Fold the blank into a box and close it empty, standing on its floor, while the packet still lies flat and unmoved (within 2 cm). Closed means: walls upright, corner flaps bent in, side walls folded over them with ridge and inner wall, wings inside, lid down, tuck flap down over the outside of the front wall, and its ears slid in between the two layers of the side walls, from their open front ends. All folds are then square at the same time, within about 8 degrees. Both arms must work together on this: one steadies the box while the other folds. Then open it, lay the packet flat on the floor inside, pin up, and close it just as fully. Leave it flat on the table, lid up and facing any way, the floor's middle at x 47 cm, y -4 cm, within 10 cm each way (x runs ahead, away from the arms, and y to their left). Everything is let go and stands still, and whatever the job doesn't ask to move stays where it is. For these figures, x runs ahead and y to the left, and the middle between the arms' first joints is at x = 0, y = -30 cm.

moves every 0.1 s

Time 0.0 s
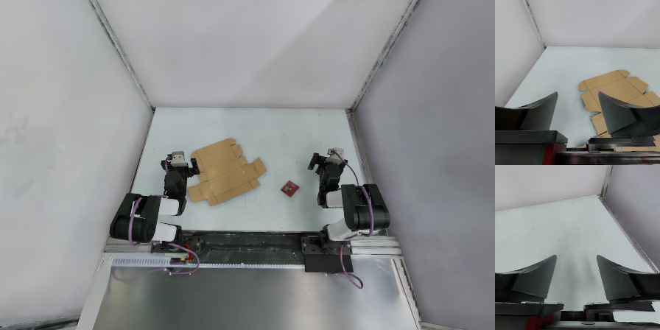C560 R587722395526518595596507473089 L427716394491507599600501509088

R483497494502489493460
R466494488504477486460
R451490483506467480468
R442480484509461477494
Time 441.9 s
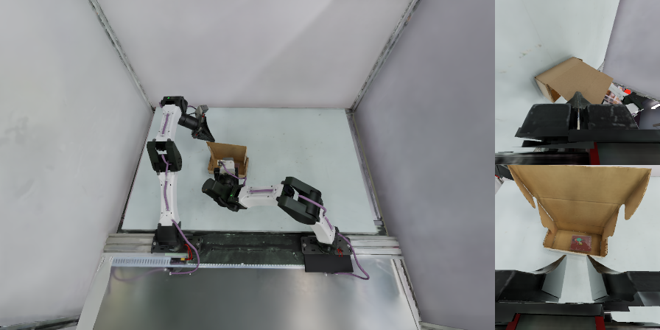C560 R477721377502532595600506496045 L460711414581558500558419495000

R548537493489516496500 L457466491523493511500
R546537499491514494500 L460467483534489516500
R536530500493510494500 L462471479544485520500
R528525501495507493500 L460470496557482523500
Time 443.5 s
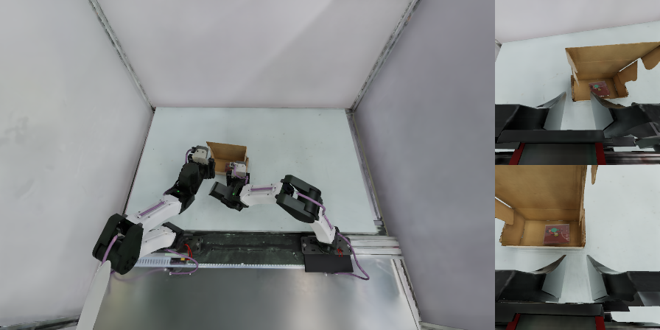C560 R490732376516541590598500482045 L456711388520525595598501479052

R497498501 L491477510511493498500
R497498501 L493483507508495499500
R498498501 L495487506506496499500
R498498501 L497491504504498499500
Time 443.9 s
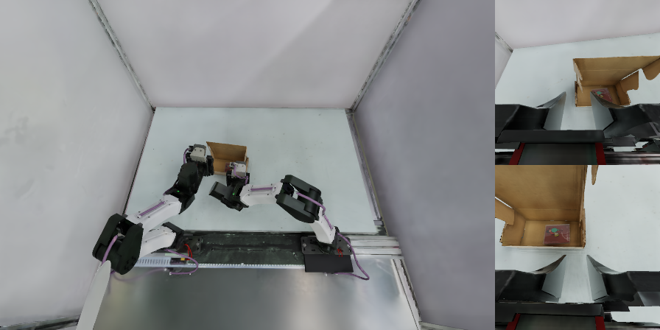C560 R490732376516541590598500482045 L454706390516518597599501484052

R498498500 L499494502
R499498500 L500498501
R499498500
R499498500
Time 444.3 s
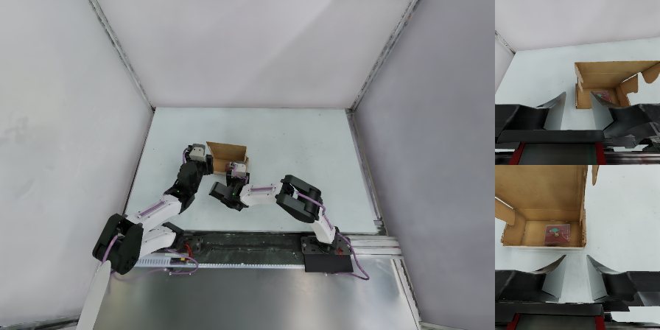C560 R490731376516540590598501482045 L454705390515516598599501485052

hold
hold
L501502499
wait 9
L501499509498501500500
L502496516497502501500
L504494521496503501500
L506488519498503500500
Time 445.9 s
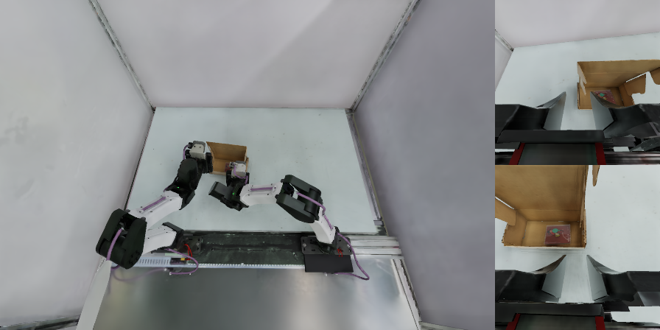C560 R490731376516540590598501482045 L453707394515521597599501485052

L507485517501503499500
L505487514
L504488515
L504486516
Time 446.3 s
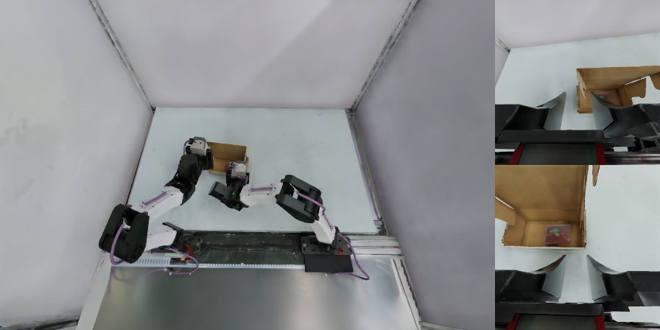C560 R490731376516540590598501482045 L454707397516523596599501483052

L504484516503500500500
L504484515504500500500
L504485514504500500500
L502486512503499500479
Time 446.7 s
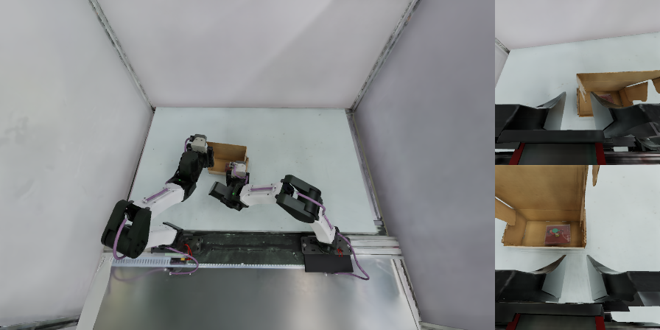C560 R490731376516540590598501482045 L454707399516523596599501483050

L502484511504499499479
L502483510504499499467
L502485508504499499482
L501486508504499499487
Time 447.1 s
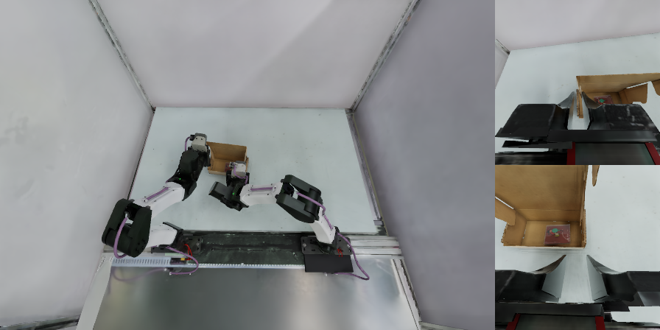C560 R490731376516540590598501482045 L454706400516523596599501483015

L501487507504499499500
L502488506503500499500
L501491505
L500494503
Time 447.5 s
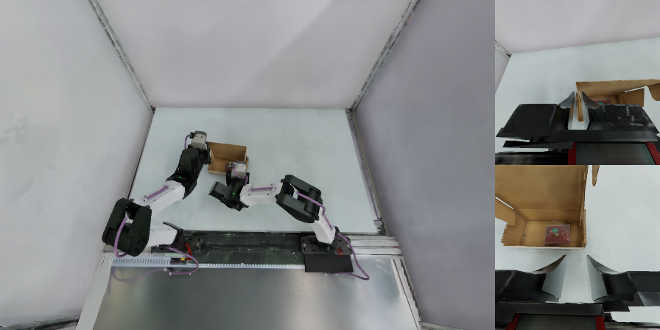C560 R490731376516540590598501482045 L455703401516521596599501483015

L500498501
hold
hold
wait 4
L499501500500499500495
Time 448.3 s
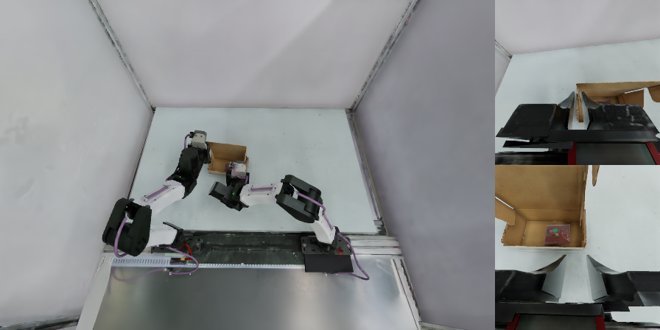C560 R490731376516540590598501482045 L455703402516520597599501483015

L499501500500498500495
L499501499500498500493
L499501499500498500494
L498502500500498500495
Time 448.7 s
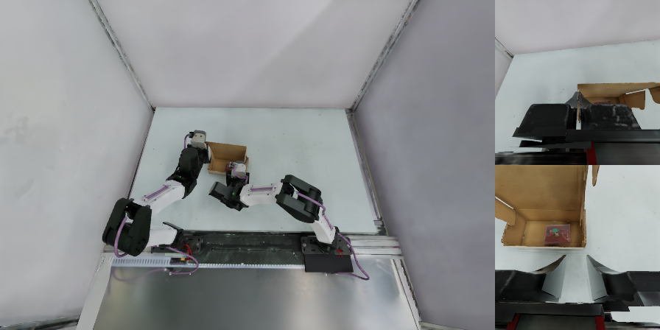C560 R490731376516540590598501482045 L454702402515519597599501485001

L499502500
hold
hold
L500502499
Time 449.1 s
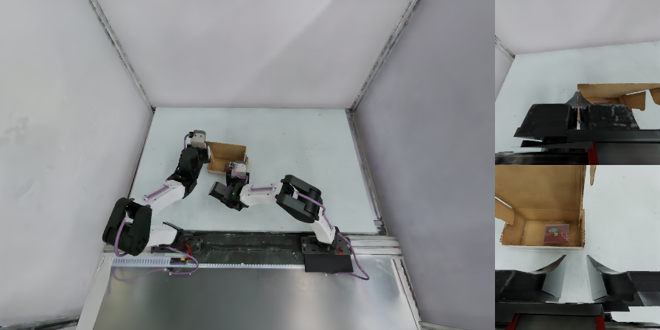C560 R490731376516540590598501482045 L454702402514519597599501486001

L501502498
L501502498
L501502498
L501502498
L501502498
L501502498
L501502499
L501502499
L501502499
L501502499
L501502499
L501502499
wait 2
L500501499499501501518
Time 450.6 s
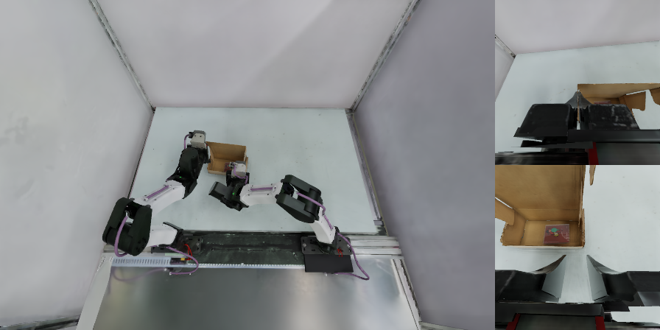C560 R490731376516540590598501482045 L453702402513519597599501487002

L500501499499501501518
L500501499499500501515
hold
hold
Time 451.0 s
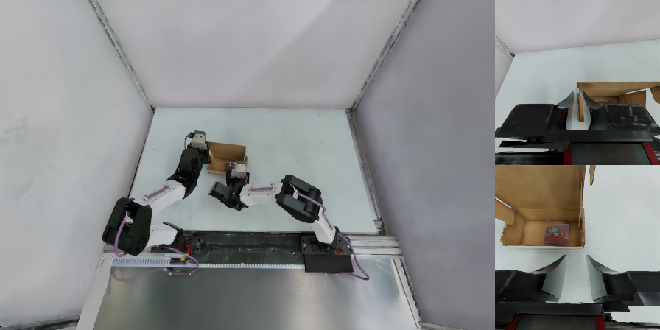C560 R490731376516540590598501482045 L454703402513520597599501486018

L499498501
L499498501
L499497501
L499497501
L499497501
L500497501
L500497501
L500497501
L500497501
L500497501
L500497501
L500497501
L500497501
L500497501
L500497501
L500497501
L500497501
L500497501
L500497501
L500498501
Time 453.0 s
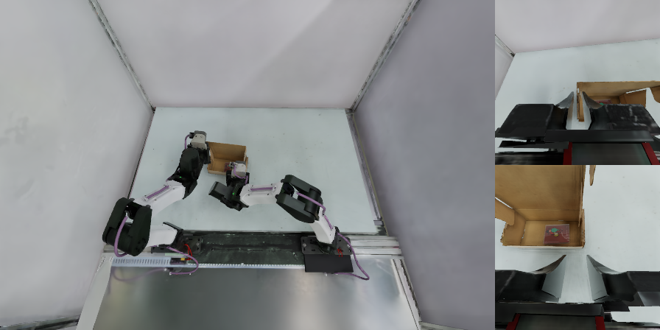C560 R490731376516540590598501482045 L454703402513520597599501486018

hold
hold
hold
L497502488498499500500
L493504476496499501500
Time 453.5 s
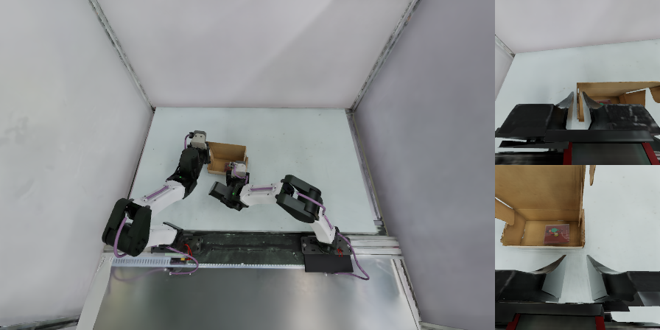C560 R490731376516540590598501482045 L453702401513520597599501486018

L495470475511498495500
L497442477524497489500
L502494484523497490527
L505551492519497492527
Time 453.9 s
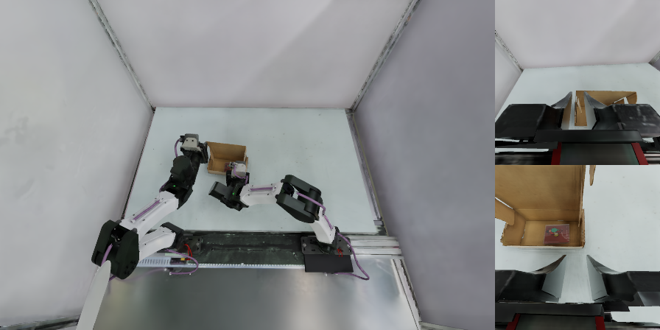C560 R490731376516540590598501482045 L453688395513496599599495486035

L504605498500499501519
L503617501488500507500
L501567507493500504500
L502513516502500499500
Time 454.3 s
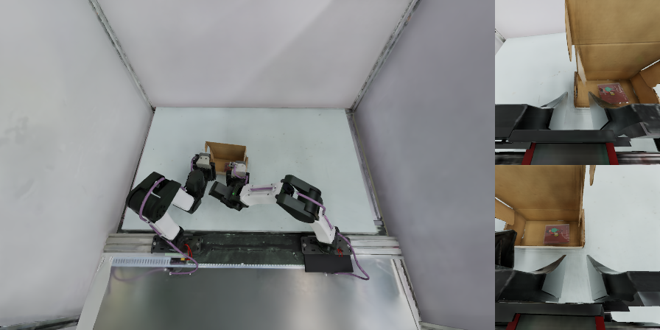C560 R490731376516540590598501482045 L454727394512518598599503487044

L502484523507499496500
L503481527507499497500
L499494517503499499482
L498505507499500500482
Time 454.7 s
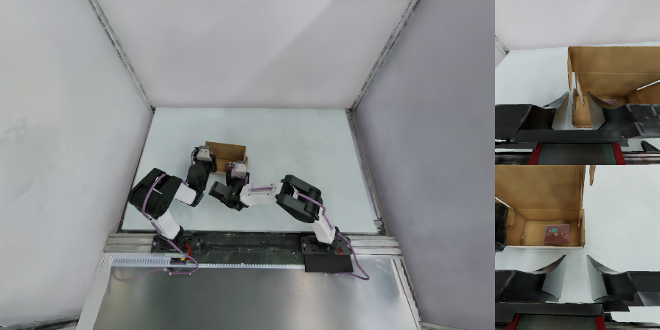C560 R490731376516540590598501482045 L456720402512508599599500488040

L497510499498500501487
L498509498
L498509498
L498509498
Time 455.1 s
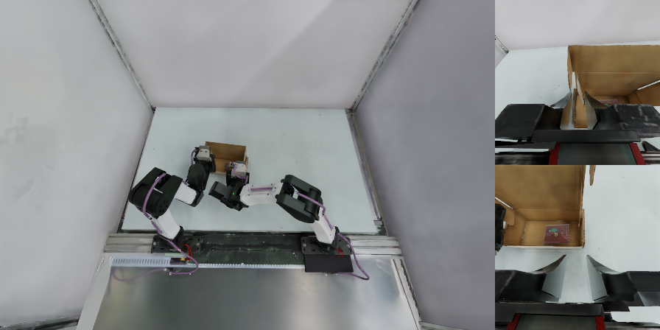C560 R490731376516540590598501482045 L456720403512509599599500488027

L498508498498500501489
L498505498499500500489
L498502498500500500492
L498502498
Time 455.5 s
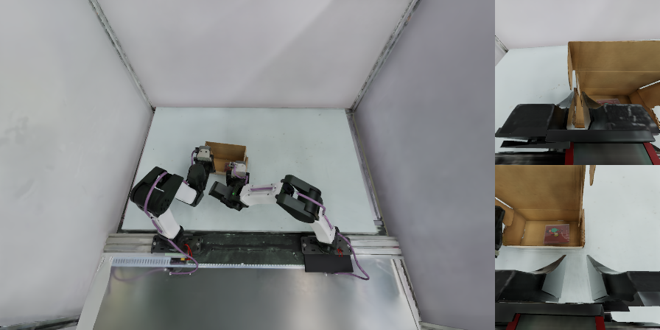C560 R490731376516540590598501482045 L455721403512509599599500488017

L499503498
L499504497
L499504498
L499503498
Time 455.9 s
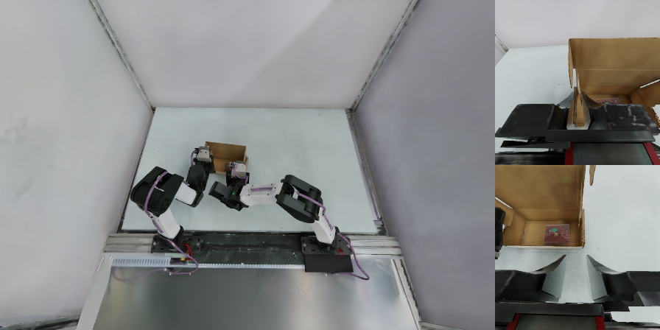C560 R490731376516540590598501482045 L455722402512509599599500488017

hold
hold
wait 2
L500500500500499500494
L501500500500498500494
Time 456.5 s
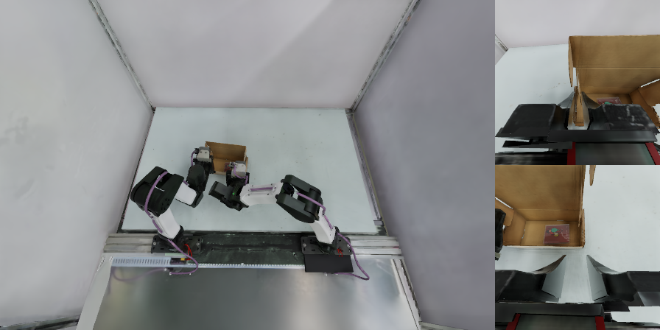C560 R490731376516540590598501482045 L455722402512510599599501488015

L501500500500498500492
L501500500500498500493
L500500501500498500495
hold
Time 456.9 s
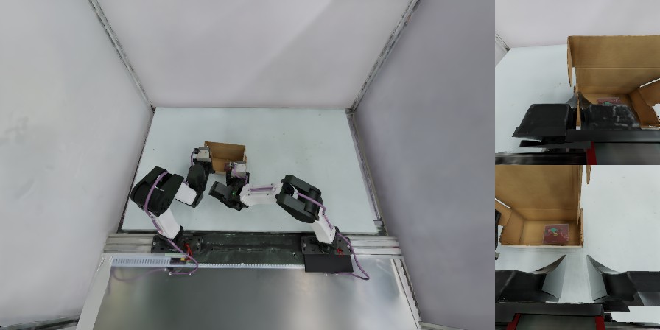C560 R490731376516540590598501482045 L455722402511509599599501489002

hold
hold
hold
hold
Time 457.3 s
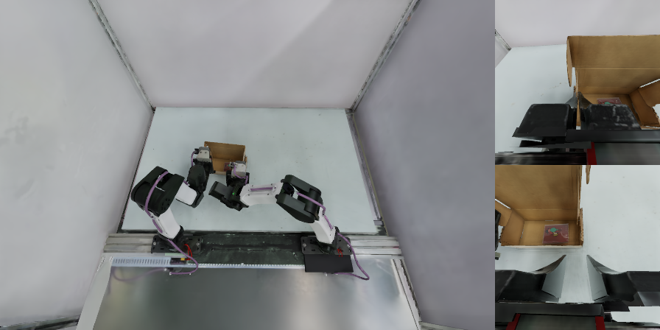C560 R490731376516540590598501482045 L454722402510509599600501490002

hold
hold
hold
L501499501499501500518
L501500501499501500518
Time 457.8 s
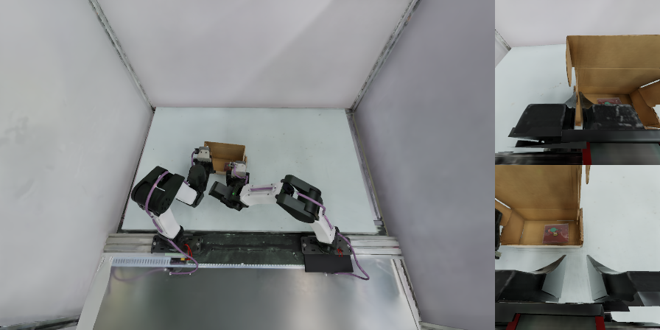C560 R490731376516540590598501482045 L454723402509510599600501491012

L501499500500501500515
L501497500
L501496501
L501496501
L500496501
L500496500
L500496501
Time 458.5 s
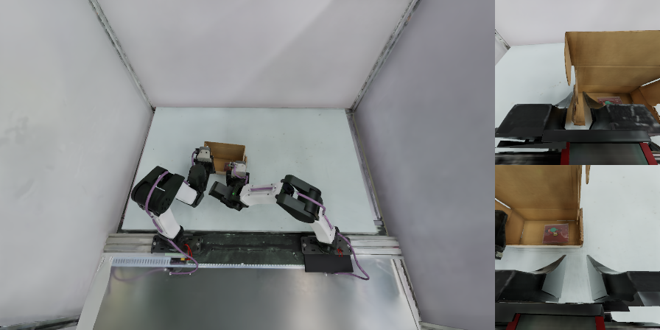C560 R490731376516540590598501482045 L455723402510511599600501490020

L500496501
L500496501
L500497500
L500497500
